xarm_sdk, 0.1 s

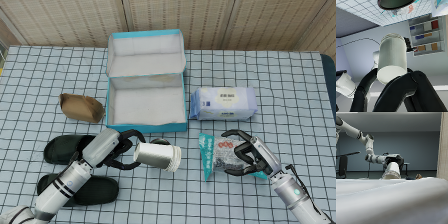R 364 -184 222, 2 97 24, 100 -1 -1, 89, tips -25 76 134, -36 150 141, -31 78 85, -43 79 67, -60 77 59. L 373 50 223, -20 -96 -18, 95 -24 22, 50, tips 12 88 126, 30 129 147, 30 81 88, 41 81 70, 55 84 57. Camera 221 -28 870, 38 0 -92, -2 -100 -1
right.set_servo_cartesian([364.1, -184.4, 222.0, -3.0, -76.4, -87.9])
right.set_gripper_position(768)
right.move_thumb(-25.1, 76.3, 134.3)
right.move_index(-35.8, 149.7, 141.0)
right.move_middle(-31.3, 77.8, 84.8)
right.move_ring(-43.2, 79.2, 66.9)
right.move_little(-60.3, 76.9, 59.3)
left.set_servo_cartesian([373.2, 50.3, 223.3, 129.1, 73.6, 26.0])
left.set_gripper_position(442)
left.move_thumb(11.9, 87.8, 125.9)
left.move_index(30.1, 128.8, 146.6)
left.move_middle(30.2, 81.0, 87.9)
left.move_ring(40.8, 80.9, 69.7)
left.move_little(54.9, 83.7, 56.7)

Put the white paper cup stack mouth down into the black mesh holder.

right.set_servo_cartesian([363.6, -198.2, 221.9, -1.8, -76.8, -88.7])
right.set_gripper_position(830)
right.move_thumb(-25.0, 77.0, 133.8)
left.set_servo_cartesian([377.2, 46.3, 228.9, 140.9, 65.4, 33.0])
left.set_gripper_position(391)
left.move_thumb(12.0, 87.6, 126.2)
left.move_index(30.1, 129.0, 146.6)
